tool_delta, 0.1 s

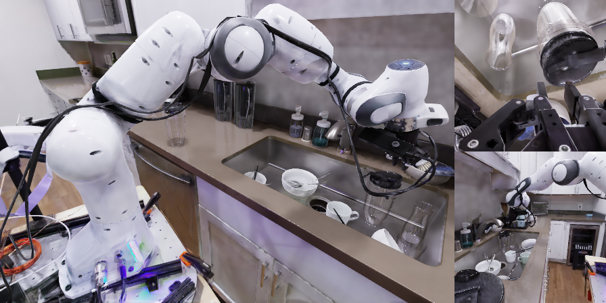R 554 376 607, 39 91 16, -39 0 92, 26. Camera 480, -1 47 88, 100 1 0

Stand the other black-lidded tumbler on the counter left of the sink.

R490500536500500500501
